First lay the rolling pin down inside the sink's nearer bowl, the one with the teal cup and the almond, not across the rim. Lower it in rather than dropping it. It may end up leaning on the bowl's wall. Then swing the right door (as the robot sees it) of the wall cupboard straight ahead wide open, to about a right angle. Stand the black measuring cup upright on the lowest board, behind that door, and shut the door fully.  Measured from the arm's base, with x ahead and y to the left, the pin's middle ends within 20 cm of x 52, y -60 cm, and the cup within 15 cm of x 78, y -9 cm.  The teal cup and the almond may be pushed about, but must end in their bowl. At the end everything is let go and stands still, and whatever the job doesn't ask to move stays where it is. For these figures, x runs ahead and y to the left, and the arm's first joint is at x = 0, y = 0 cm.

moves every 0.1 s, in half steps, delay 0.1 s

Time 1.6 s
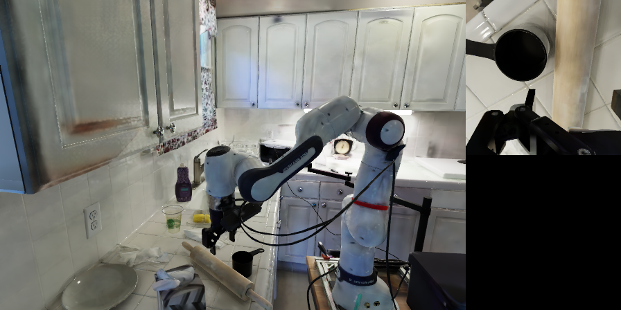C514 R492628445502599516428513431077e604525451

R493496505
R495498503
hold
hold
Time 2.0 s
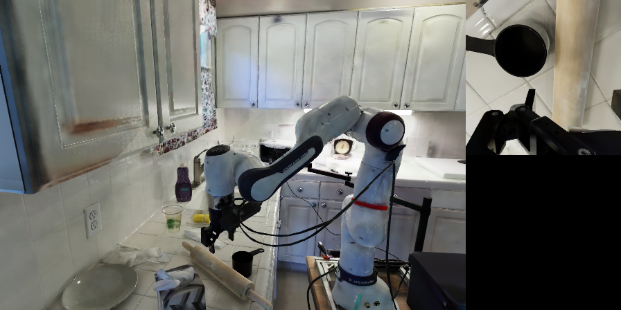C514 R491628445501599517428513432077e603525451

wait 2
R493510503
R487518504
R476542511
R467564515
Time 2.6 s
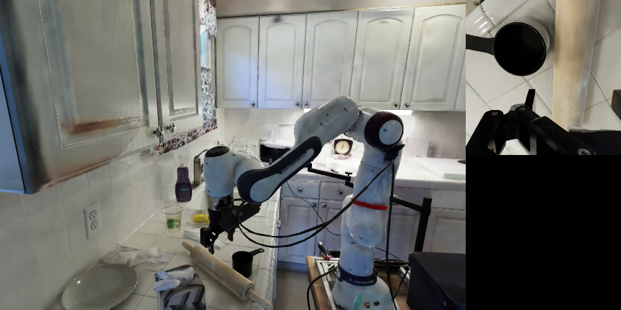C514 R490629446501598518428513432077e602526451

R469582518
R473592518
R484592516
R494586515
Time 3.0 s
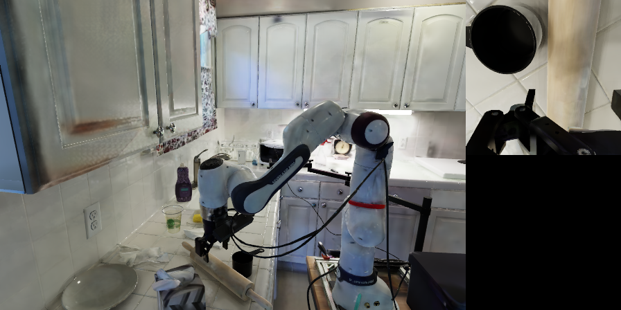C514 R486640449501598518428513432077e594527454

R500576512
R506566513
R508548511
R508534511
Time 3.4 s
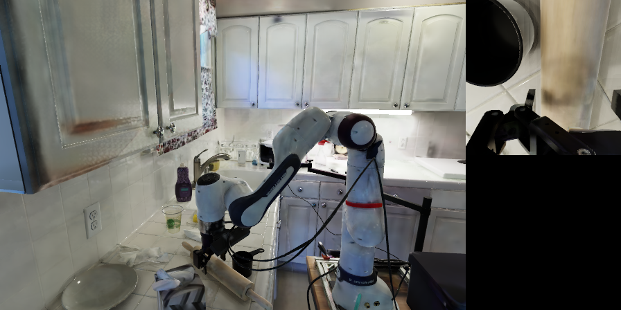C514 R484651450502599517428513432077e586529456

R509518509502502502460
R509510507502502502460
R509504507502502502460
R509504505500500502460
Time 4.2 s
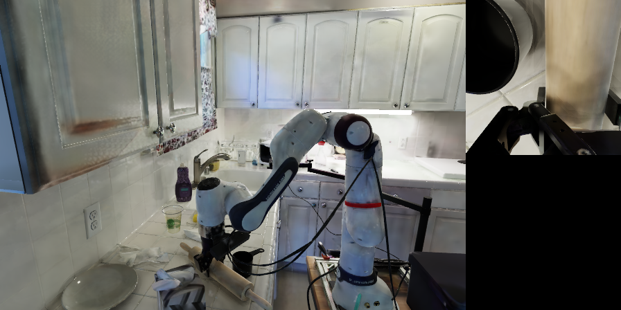C514 R484654451502598517427513432058e585529457

R510502503
R510502503
R510502503
R510496501
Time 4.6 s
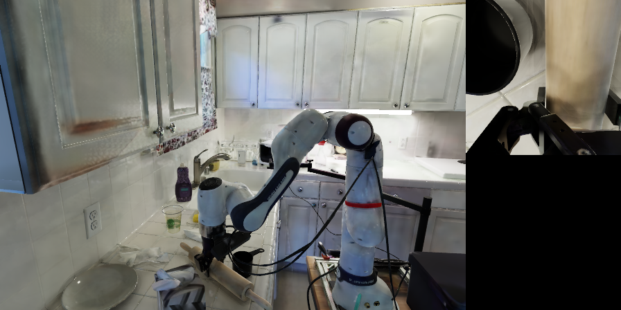C514 R484654451500599517427512432058e585529457

R510490501
R508468497
R507444491
R507398491
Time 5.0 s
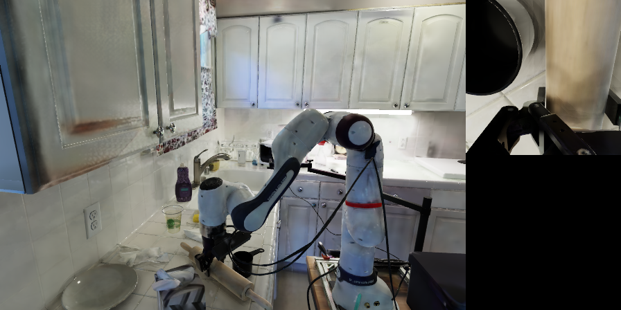C514 R484654451500599517427512432058e586529456

R505352491
R500334538500502500490
R497334587500502502490
R501368634500504502490
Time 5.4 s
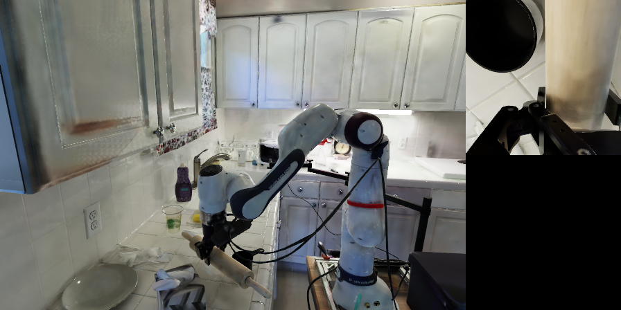C514 R484641454500598518425512435058e592527455

R503404662498504500490
R503436672496504499490
R499454672496504499490
R494464669496502501490
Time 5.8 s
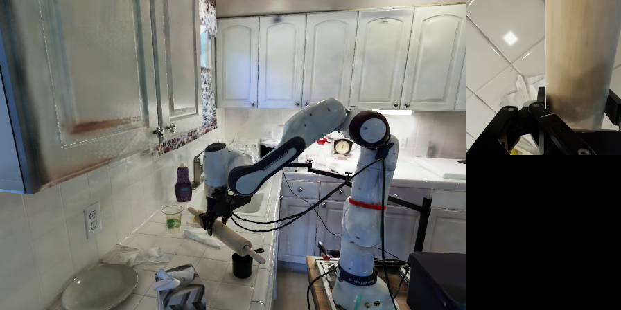C514 R486631480499598520422512439058e599526457

R484466667497500506490
R475472668499498506490
R471478674499498506490
R468482677499498506490
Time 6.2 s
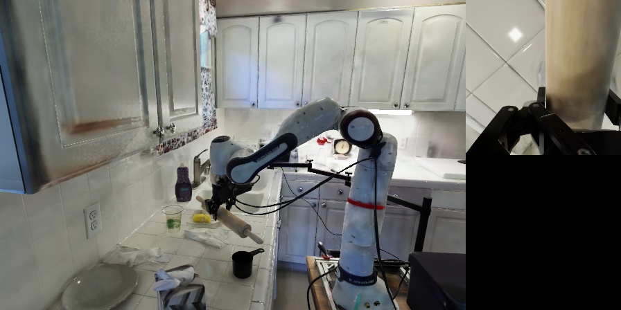C514 R488630507498598519419510442058e597526461

R465484683501496508490
R465484687501496508490
R465484687501494508490
R463484687501492508490
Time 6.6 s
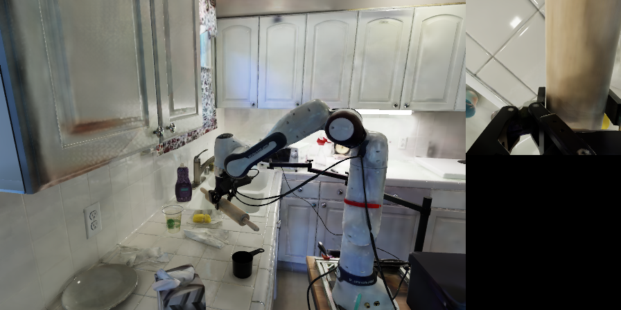C514 R488631535496598520418508444058e591528468

R461484686501492510490
R459486686500490512490
R458488688500490512490
R460490690502488514490
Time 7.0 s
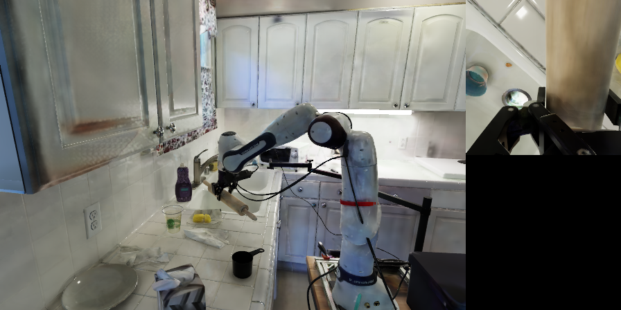C514 R489632562492597522418506444058e584532478

R462490692502488514490
R463492695504486515490
R463492697504486517490
R464494689506486517490
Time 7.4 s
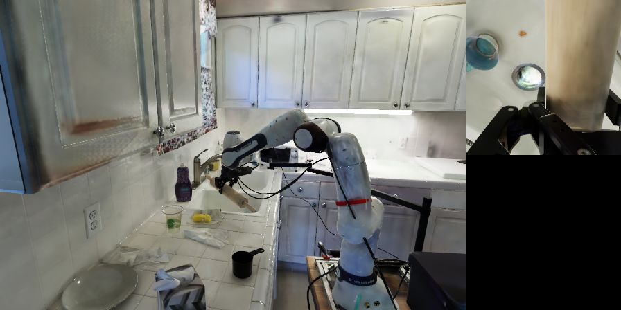C514 R489634590487596523419503442058e577540490

R465494681506486517490
R465494655504486517490
R463490632504488515490
R462486595502490514490
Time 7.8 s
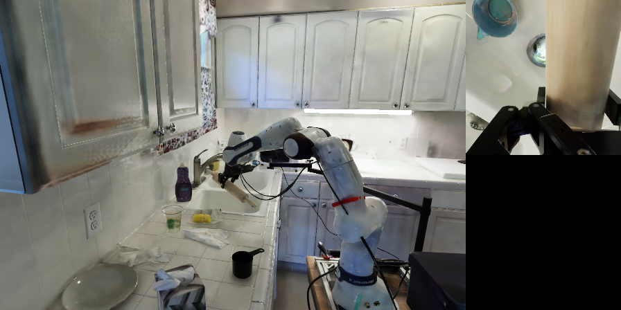C514 R491636615481595526420501439058e573550503

R462482565500490512490
R463478535497490510490
R467474517497490508490
R471472506495492507490
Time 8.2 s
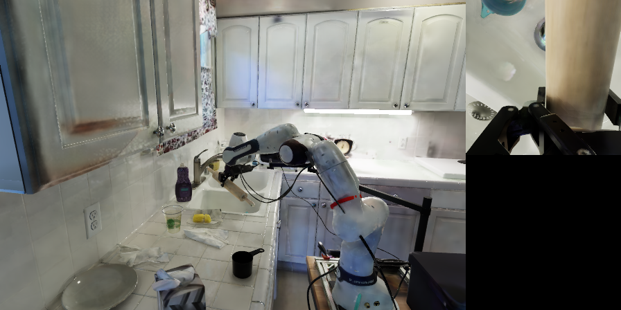C514 R489638625478593529421500439058e571557510

R476472500493492507490
R480474499493492505490
R482476497493492505490
R486478502495494505490
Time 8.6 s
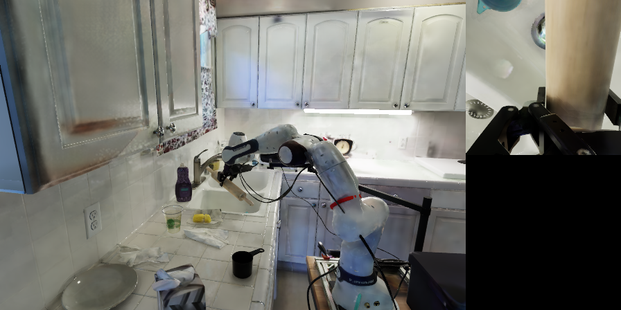C514 R487637625477593527422499438058e571558510

R490482503497496504490
R493488503
R496496501
hold
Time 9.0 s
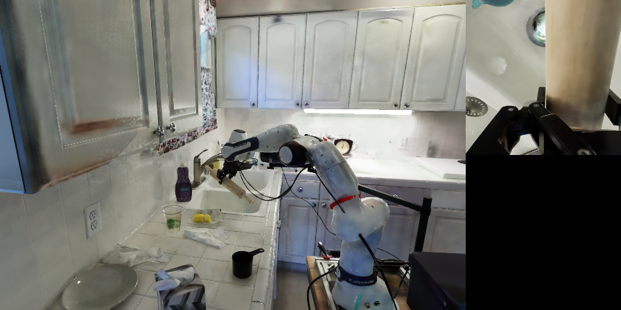C514 R486634625475593525423497436058e571559512

R498504498
hold
hold
hold
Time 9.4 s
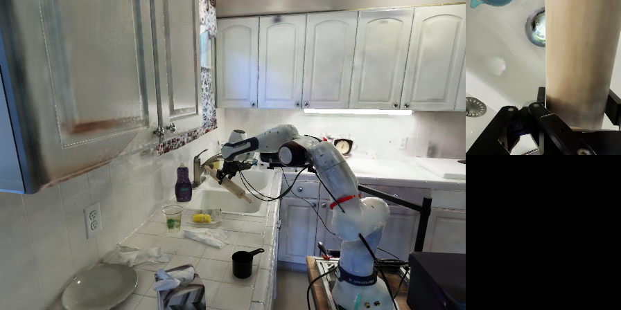C514 R486635625475593525424496436058e571560512

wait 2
R502510500
R502522498
R502556498498500500490
R500588498
R500618500498500502490
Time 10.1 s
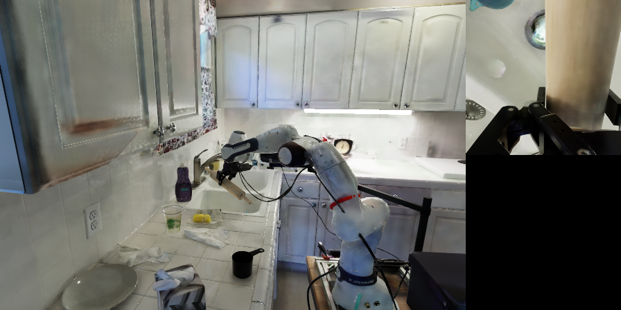C514 R486638625475594524423496436058e570561512

R497638504498500502490
R497646504
R499644506498498502490
R499636506498498500490
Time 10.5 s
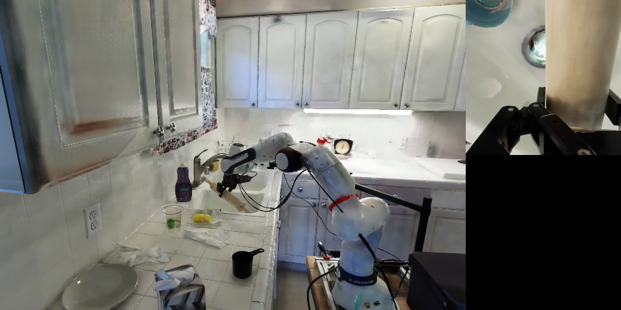C514 R486658624476595521423495436058e568567516

R499626506496498497490
R495614509496500497490
R490606513494500497490
R490596515494500497490
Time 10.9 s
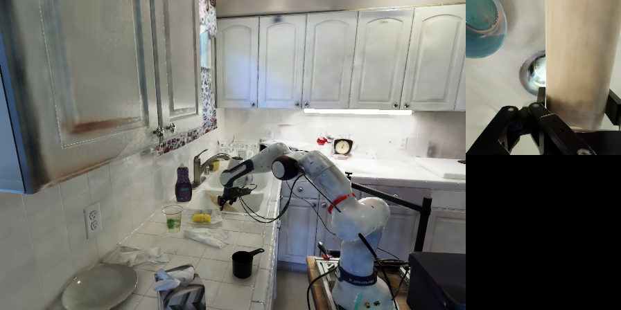C514 R487678623479596517423494436058e566577519

R490590513495500495490
R493582509495500495490
R495574507495500495490
R495566507
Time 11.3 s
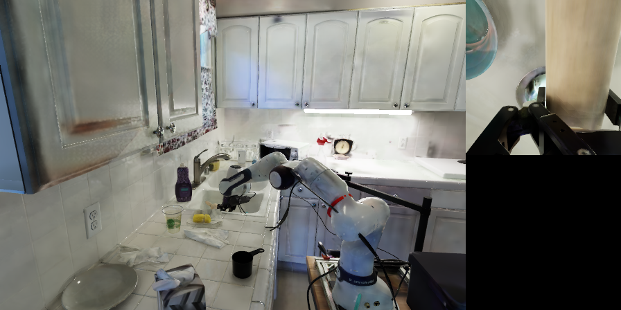C514 R487692624481597514423494436058e564589522

R497560506
R499552506
R499546504
R499536504
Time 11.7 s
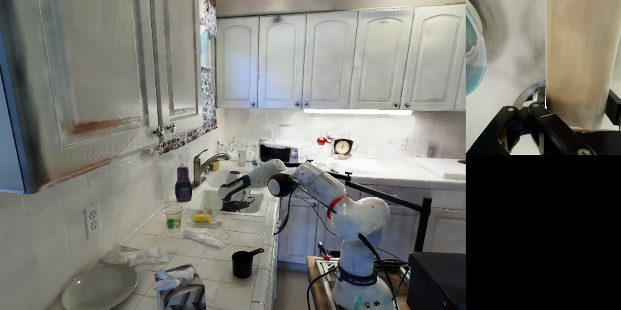C514 R486700624482597513424494436058e563597523

R501530504
R504526503
R504522501
R504520501498502498516
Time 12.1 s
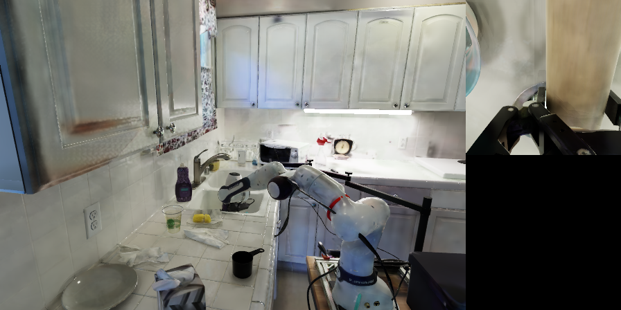C514 R486702624481597513424494436058e563600524

R504518499498502498516
R506518499498502498516
R507520497498502498510
R511524496
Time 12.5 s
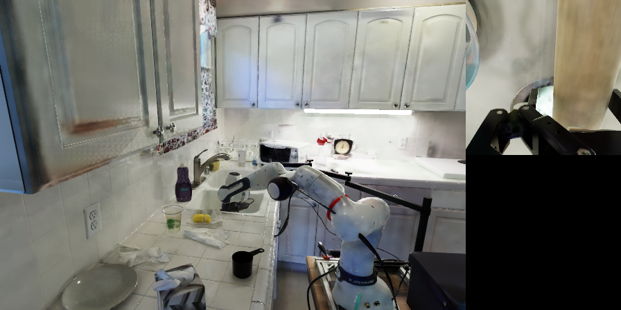C514 R485702625481597513424494436073e563600524

R511522496
R507516497
R502506498
hold
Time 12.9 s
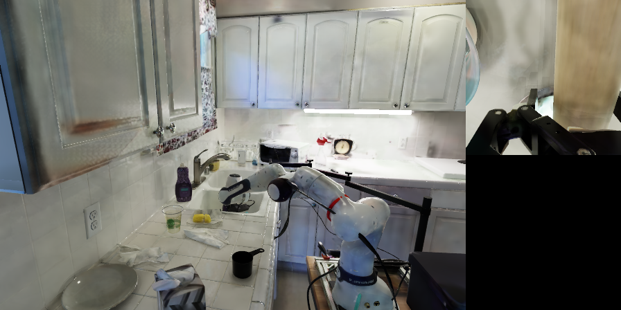C514 R486705624482598512423494436074e563602524

R500496500
R500496500
hold
hold
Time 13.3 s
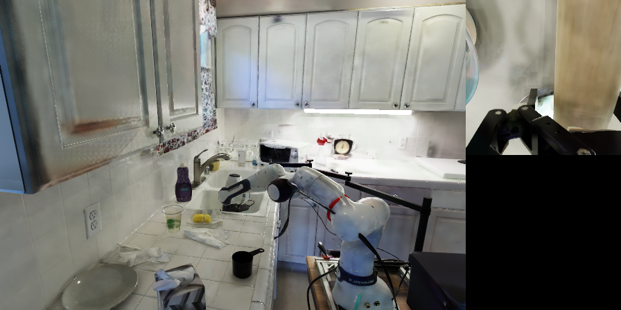C514 R486705625482598512423494437074e563602524

hold
hold
hold
R501490496
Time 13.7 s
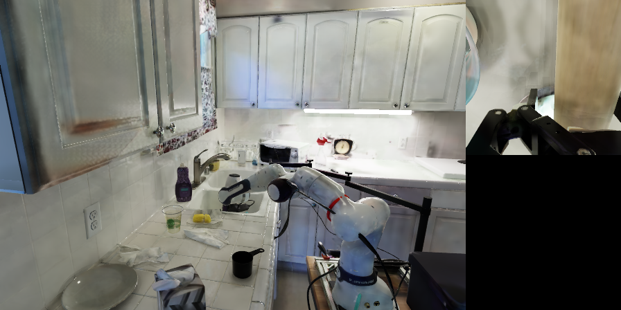C514 R486705625482598512423494436074e563602524

R503482496
R505452495
R509424491
R512384488
R517358482
R520332477
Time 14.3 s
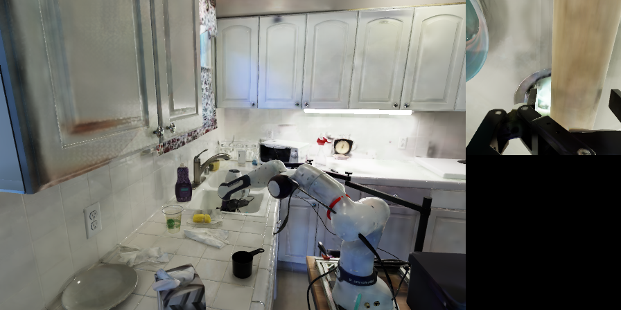C514 R485695626481597514423494436074e563596523

R524320473
R524316461494502497500
R523318451494502499500
R521328428494506501500
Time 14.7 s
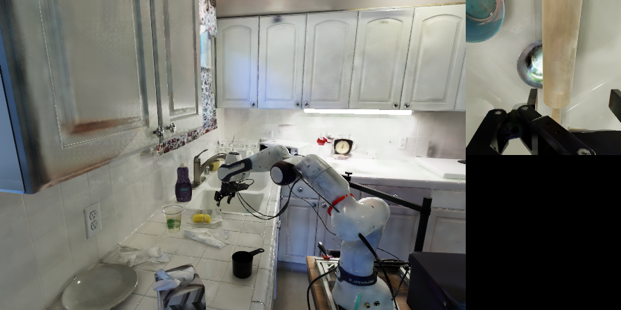C514 R484668625480597513423493436074e565580520

R517336410493508505500
R511348382491510509500
R508358362488510512500
R507370343486512516500
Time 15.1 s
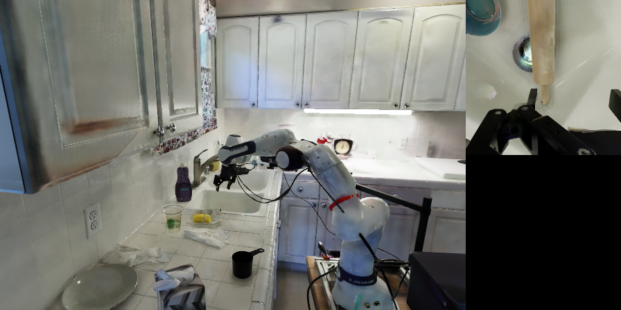C514 R484642617478597513421491439074e569562512

R506378331483512520500
R509384326483514522495
R512388324484514524495
R514390324484516526494
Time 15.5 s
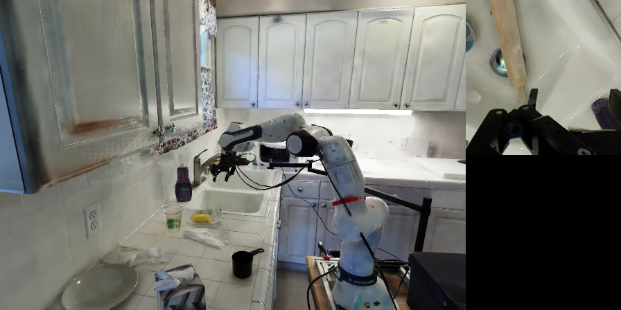C514 R481622596471595508419480445071e576545499

R513390328486516528500
R510392332485516530500
R510392336485516532500
R509394340485516534500
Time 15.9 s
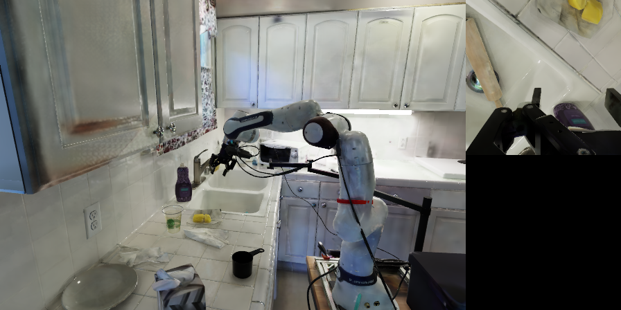C514 R479604572461592502419467452067e587533483

R507394343485516534500
R506394345485516536494
R504396347484516538494
R504396347482516540493
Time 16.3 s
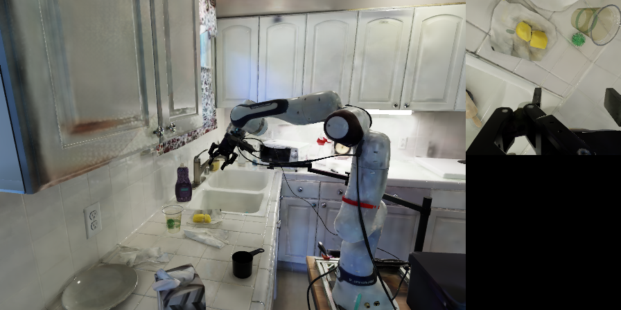C514 R478587549449586496422452459063e598527468

R504398347482514540500
R506400349480514542500
R506400351480514542500
R506402351478512541500
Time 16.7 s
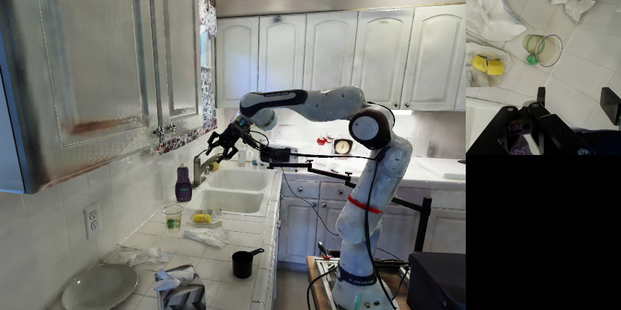C514 R476571524435575490431436468058e611525455

R505402353478512543500
R505402355476512543500
R507404355476512543500
R509404358474510543500
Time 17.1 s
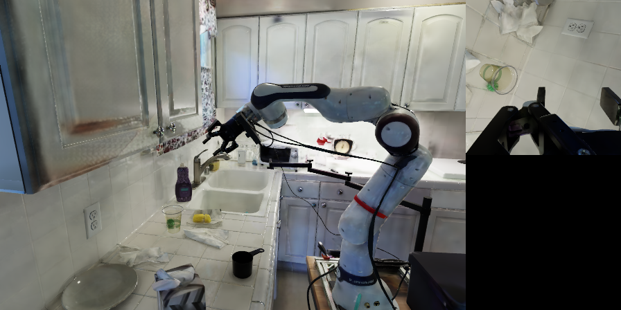C514 R474555500422560483443421477058e623527445

R510404360472510542500
R510404364472508542500
R508404366470508540500
R500412375472508536500
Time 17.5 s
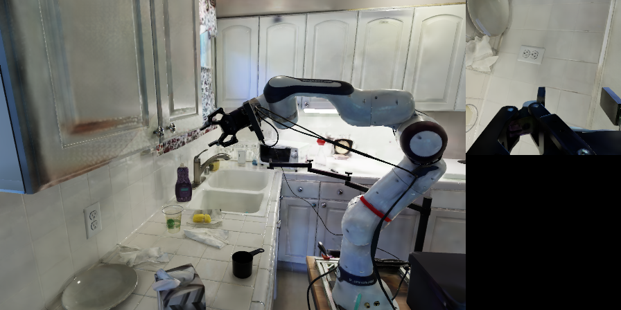C514 R474539475412542476460409488058e634531439

R490420385473508534500
R476442414476508527500
R463462438481508521500
R457478474486508514500
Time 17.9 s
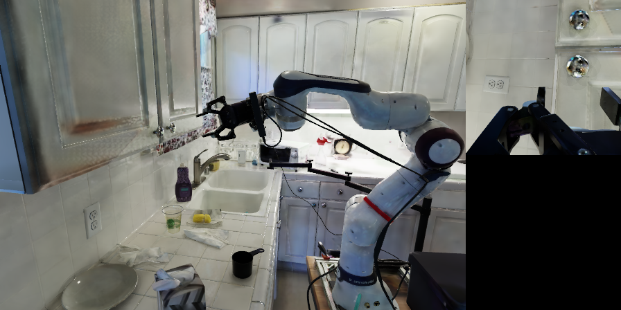C514 R472527454408525471474404499058e640533438

R456488498490508511500
R463492515495508507500
R472494524497508508500
R480492525497508508500
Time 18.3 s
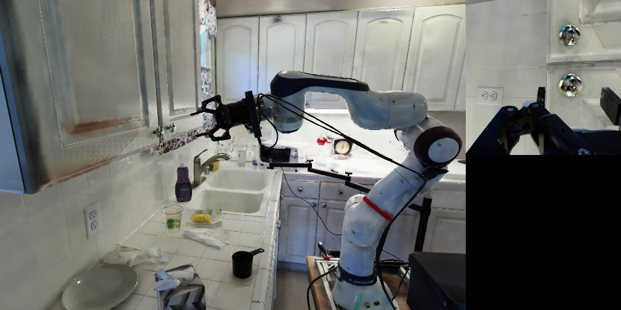C514 R468526448407522471476403503058e638532439

R486492524497508508500
R491492523499508508500
R491492521499508508500
R491496517499506506500
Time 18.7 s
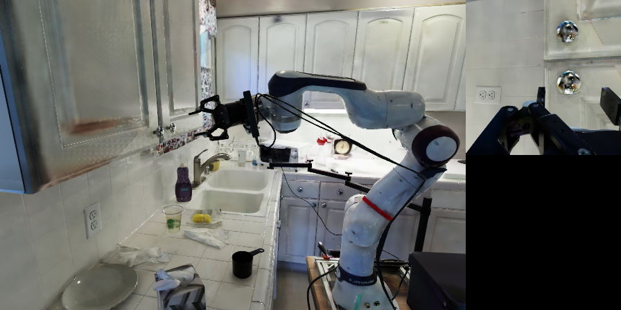C514 R467525450406521472477403504058e637531439

R494498511
R495500507
R497498504
hold
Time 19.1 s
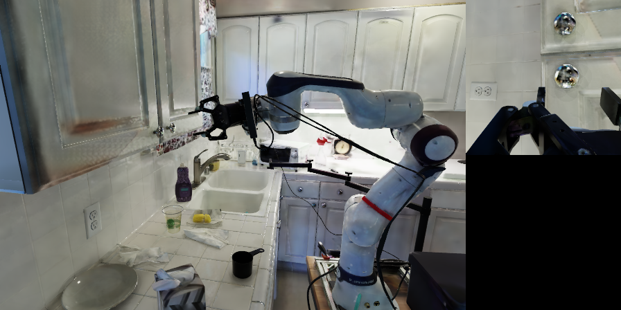C514 R466525451405519474479402505058e636531440

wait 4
R496502497
R490504497498500500500
R473506492496500499500
R455508487494500497500
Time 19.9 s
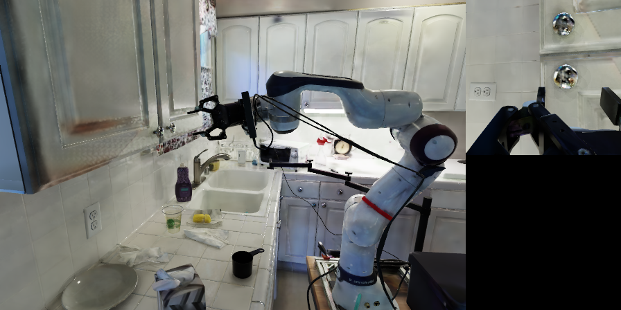C514 R465525451405519474479402505058e635530440

R442510483
R432512482
R436510485496502499500
R441508487
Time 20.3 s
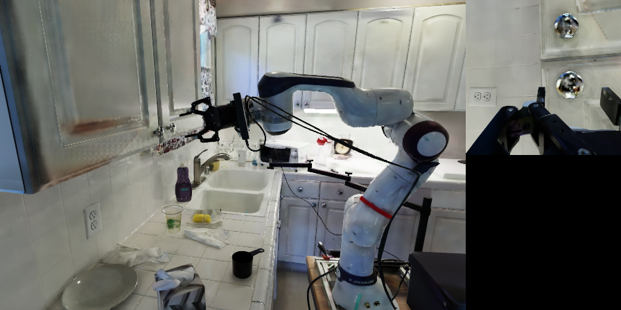C514 R459527449406519473478403507058e630529442

R455504491
R467500493
R480496495500500500460
R490494497500500500460
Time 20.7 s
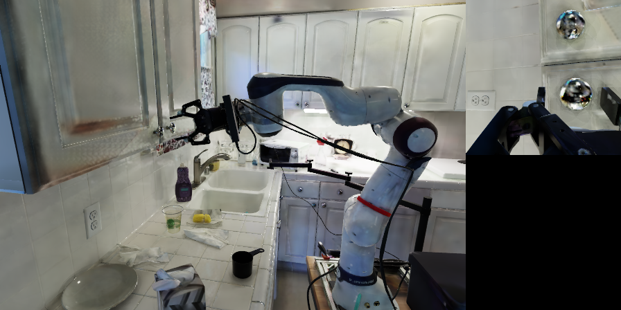C514 R452529448405519474478403508057e624527444

R496494497500500500460
R496498499500500500460
R498500500500500500464
R498500500500500500467
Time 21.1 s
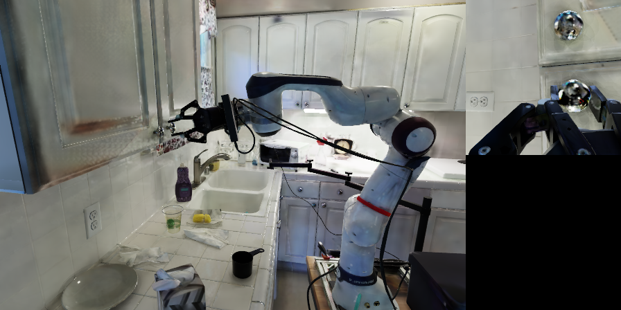C514 R452528447405519473478403508033e623527444

R498500500500500500467
R498500500500500500467
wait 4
R508500499
R517500496500496500490
R545500494500490500490
R574500491500486500490
R615500490500478500490
R647500493500474500490
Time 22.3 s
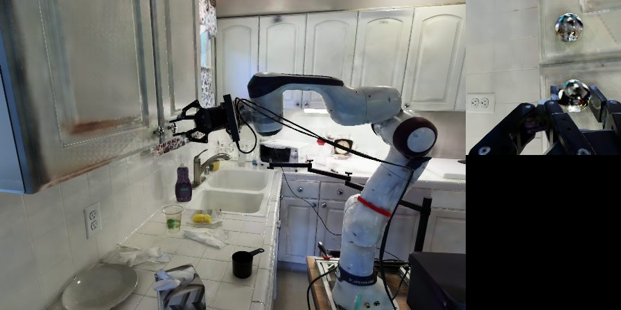C514 R454528447406519471478403508033e626527444

R676500501500470502490
R694500512500470502490
R706500528500472502490
R708500541499474504490
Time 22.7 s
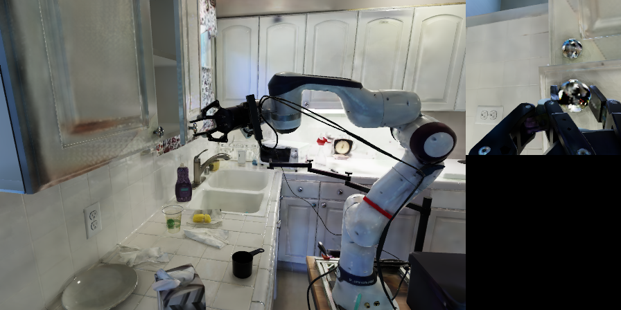C514 R472528446412519457477403505033e640532443

R706500558497476504490
R700500570497480506490
R690500584495482505490
R678500595493484507490
